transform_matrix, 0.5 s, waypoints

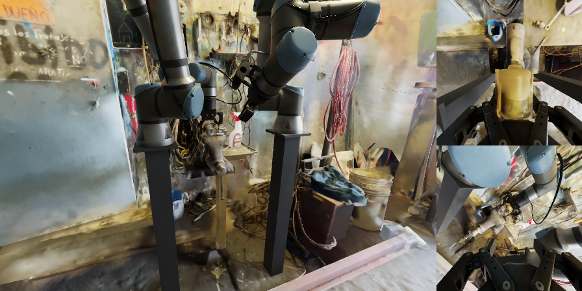R -167 11 335, 89 -6 -46, 36 -54 76, 88. L 98 72 193, 0 0 -100, -2 -100 0, 74. Camera -775 323 394, 91 -31 -29, -33 -95 0
right matrix: 0.291 0.356 0.888 -0.167 0.838 -0.542 -0.057 0.011 0.461 0.761 -0.456 0.335; gripper: 0.088
left matrix: 1.000 -0.023 0.001 0.098 -0.023 -1.000 0.002 0.072 0.001 -0.002 -1.000 0.193; gripper: 0.074

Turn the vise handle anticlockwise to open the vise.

right matrix: 0.101 0.038 0.994 -0.167 0.778 -0.626 -0.055 0.071 0.620 0.779 -0.093 0.122
left gripper: 0.034
